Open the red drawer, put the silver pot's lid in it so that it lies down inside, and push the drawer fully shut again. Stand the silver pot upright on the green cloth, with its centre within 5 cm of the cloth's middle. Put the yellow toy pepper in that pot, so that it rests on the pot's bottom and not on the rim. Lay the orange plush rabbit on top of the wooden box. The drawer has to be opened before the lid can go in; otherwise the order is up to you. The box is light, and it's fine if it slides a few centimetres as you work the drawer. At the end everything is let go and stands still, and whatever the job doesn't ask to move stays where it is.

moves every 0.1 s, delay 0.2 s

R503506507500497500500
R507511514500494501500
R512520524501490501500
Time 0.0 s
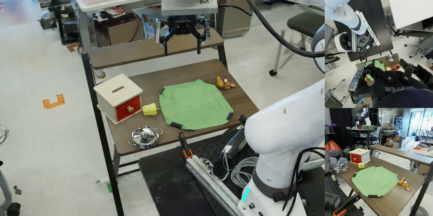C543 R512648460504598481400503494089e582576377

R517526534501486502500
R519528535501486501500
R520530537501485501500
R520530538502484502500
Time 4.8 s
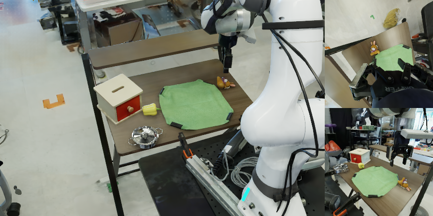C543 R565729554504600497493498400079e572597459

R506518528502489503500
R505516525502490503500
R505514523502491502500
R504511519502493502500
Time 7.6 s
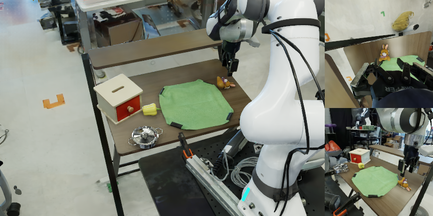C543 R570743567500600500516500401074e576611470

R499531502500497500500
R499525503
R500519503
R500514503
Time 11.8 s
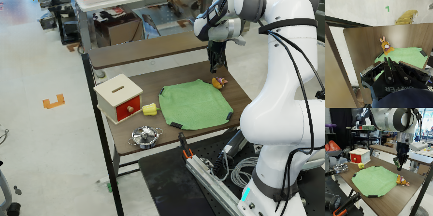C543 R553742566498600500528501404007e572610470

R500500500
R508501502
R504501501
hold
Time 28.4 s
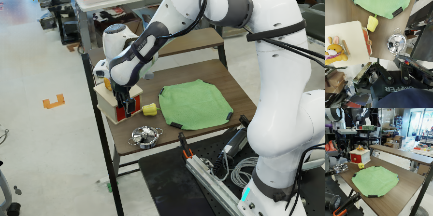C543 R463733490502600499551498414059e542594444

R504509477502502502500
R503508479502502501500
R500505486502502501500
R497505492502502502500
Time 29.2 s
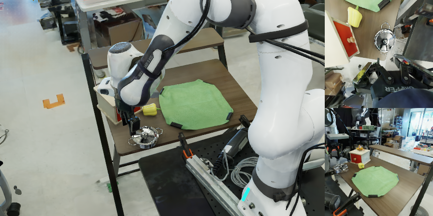C543 R468740475502600498550497413059e541592441

R493508503502502502500
R492508504502502502500
R491508505502502502500
R490507506
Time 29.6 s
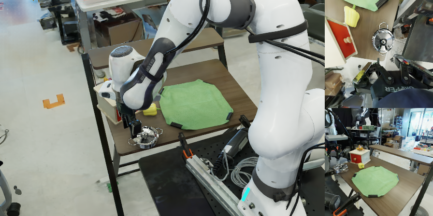C543 R469741473502600499549498413059e541592440

R489505507
R489504508
R489504508
R490504507
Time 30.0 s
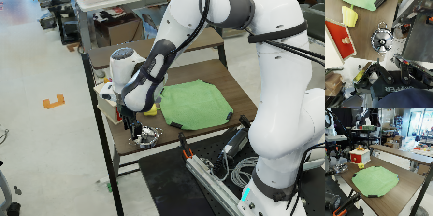C543 R469742472502600499549499413059e541593440

R491504506
R493503505
R495502503
R498500502
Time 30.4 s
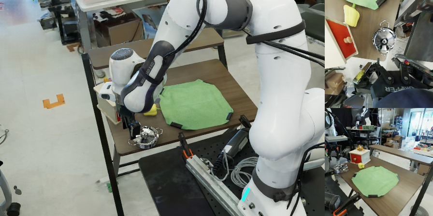C543 R467743474500600500548500412059e539593440

hold
R501499499
R502499499
R502499499
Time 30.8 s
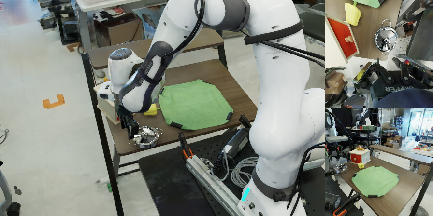C543 R466743475500600501548501412059e538595441

R502499499
R502499499
R502499499
R502499499
R502499499
R504508499
R505517499500499499500
R506526499
R504530499
R500530500
R498526501
R495521502
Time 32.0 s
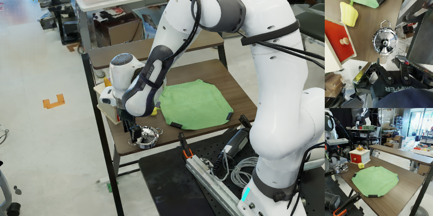C543 R469749474502600500549499413059e537597443

R494517503
R493514503
R493513503
R493513503
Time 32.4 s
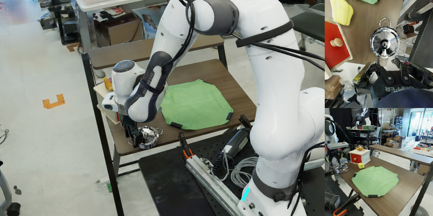C543 R470755474502600500549499413059e534600445

R494514503
R494511503
R494508503
R494505503
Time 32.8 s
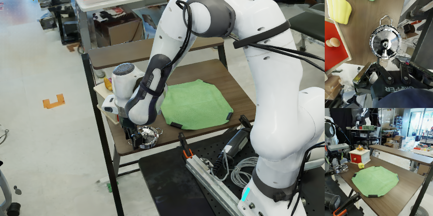C543 R469757473502600500549499413059e533602446

R494504504
R494503503500500502460
R495503502500500501460
R497503501500500501460
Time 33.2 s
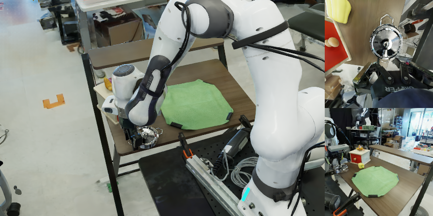C543 R469758474501600500549499413058e532603446

R499502501500500500460
R500501500500500500463
R500501500500500500464
R500501500500500500464
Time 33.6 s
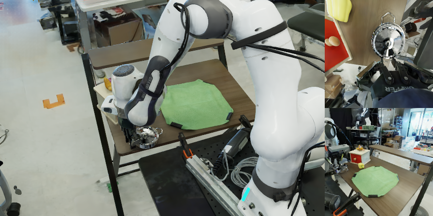C543 R468759474501600500549500413037e532603446

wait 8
R500488500
R500475500
R507459509500504500490
R515443517500508500490
R527445526499509499490
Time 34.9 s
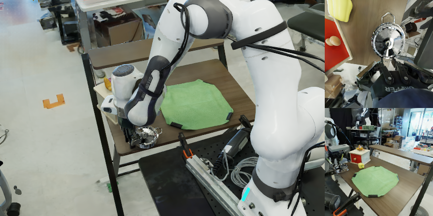C543 R467758475500600501549501413037e533603446

R538453530498509498490
R543465528498507498490
R544476526497505498490
R543483525497504498490
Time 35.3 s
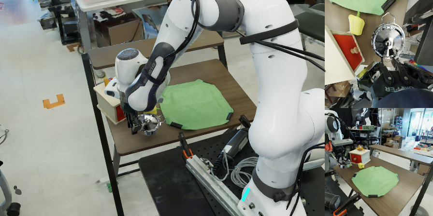C543 R471748485499600503540503408037e539598446

R541486525497503498490
R540486526497503498490
R539487527497504498490
R538487528497504498490
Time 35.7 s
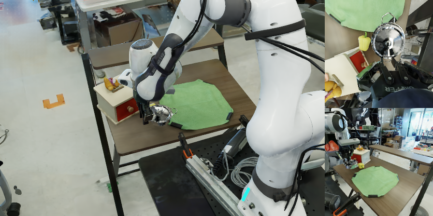C543 R482746496499600503534503406037e545596449

R536487530497504498490
R535488532497504498490
R533489532497504499490
R532491532497503499490
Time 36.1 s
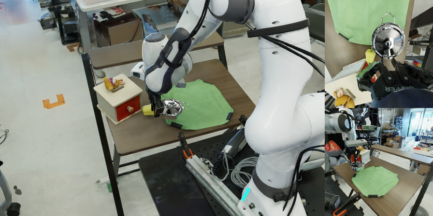C543 R492746506500600503528502404037e550596452

R531493532497503499490
R531495532496503499490
R530498533496504500490
R529501533496504500490
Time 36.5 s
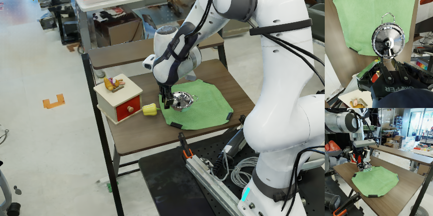C543 R503746518501600503523503403037e554597455

R527503531496504500490
R518501521496502500490
R512505514496502500490
R507508508496503501490
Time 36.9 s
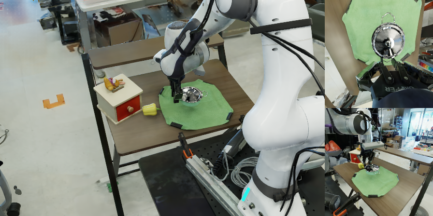C543 R512748528501600503517503402037e557600459

R506509506496503501490
R505508505497503501490
R504504504497502501490
R501502502498502501490
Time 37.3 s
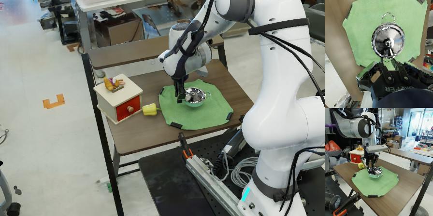C543 R516753532502600502514502401037e558604462

R499500501
R498500500
R497501499
R497501499
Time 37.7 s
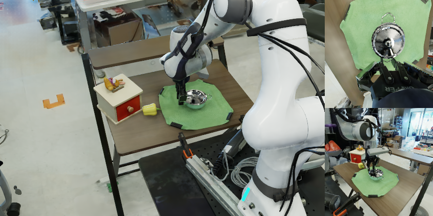C543 R517756533502600501513501401037e557607464

R497501499
R497498500
R497496500
R497496499
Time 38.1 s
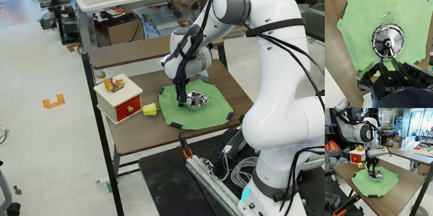C543 R517758533502600501512501401037e557608465

R497496499
R497496499499500501523
R497496499499500501523
R498497499499500501523
R498497498499500501515
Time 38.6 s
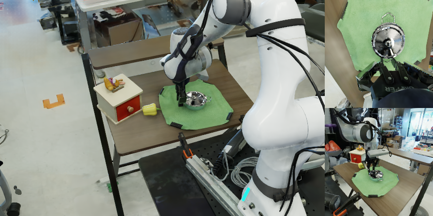C543 R517758533502600501512501401040e557608465

R499497498499499501506
R500498497
R500498498
R501498498
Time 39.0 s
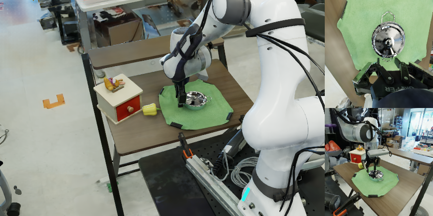C543 R516758533501600501511500401059e557608465

R502498498
R502498498
R502498499
R502498499
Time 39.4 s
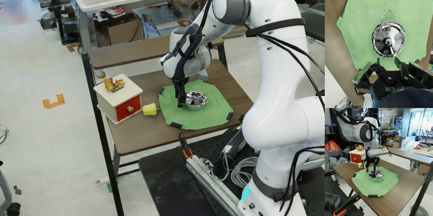C543 R516758533500600500512500401059e557608465

R502498498
R502498498
R501498498
R501498498
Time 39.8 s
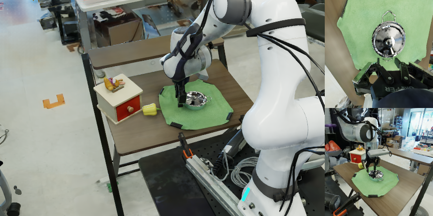C543 R516758533500600500512500401059e557608466

R501499497
R502499497
R502500498
hold
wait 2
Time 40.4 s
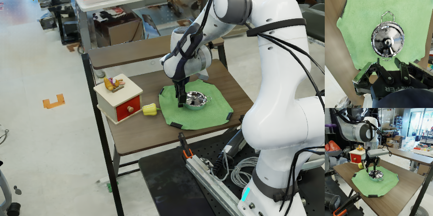C543 R516757533500600500512500401059e558608465

hold
R499488500
R497476499
R492470497499502506500
R488468493499504513500
R480471485498505518506
R475475480499506521507
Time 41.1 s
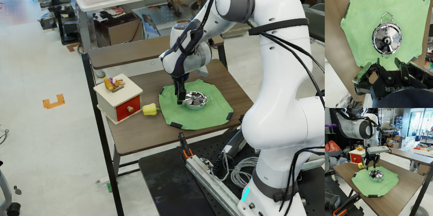C543 R514752533497600500511500401059e559605463

R480484485500505517505
R476487483501504515500
R473489484501504514500
R470490484502504514500
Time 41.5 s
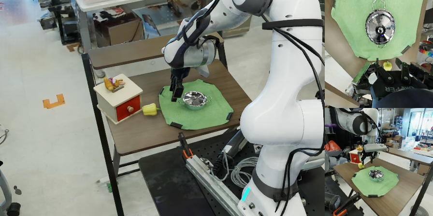C543 R508745527480598497506498400065e568600462

R476491489502504512500
R480495492502505512507
R483498496502505512507
R484500498502505512505
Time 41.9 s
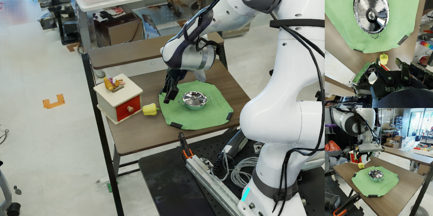C543 R500742521468595497504498400066e573599461

R484503500501505512500
R486504503501504510500
R487507506501504509500
R488509508502504508500
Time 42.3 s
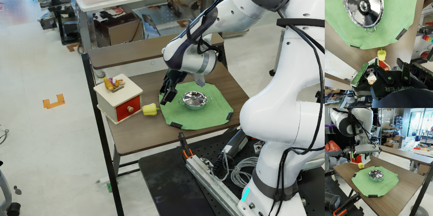C543 R497740518459591498501498400073e577600462

R487510508502504507500
R487511508502504507500
R489509508501503506500
R491506509501503505500
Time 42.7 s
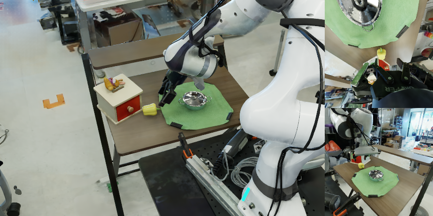C543 R495742518455589499499498400073e581603464

R493504511502503504500
R493502512502503504500
R493502512502503503500
R493502511502502503500
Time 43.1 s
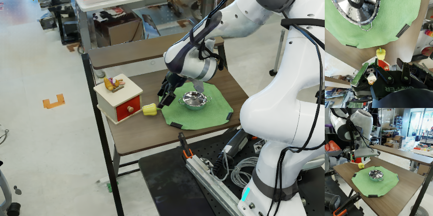C543 R494743517453588499499498400073e582605466

R494503510502502503500
R495503507
R497502505
R498501502
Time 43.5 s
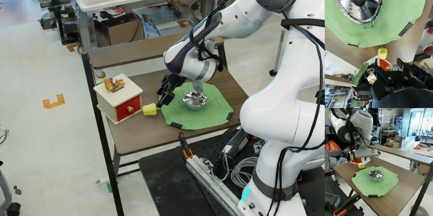C543 R493743519451587501497500400073e582606467

hold
hold
hold
R501499499
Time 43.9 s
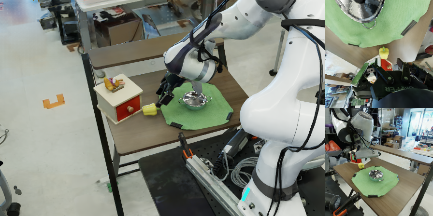C543 R492744520450587502497500400073e583608468

R502499499
R502499499
R502499499
R502499499
R502499499
R500500500500499495500
R498501500500498492500
R495502501500496486500
R491502502500495481500
R489503503500495479500
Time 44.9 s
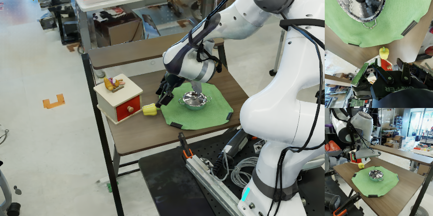C543 R492745520452588502498501400072e580607467

R488503504501495478500
R490511503500496483500
R493519504500499489500
R497525504499500493500
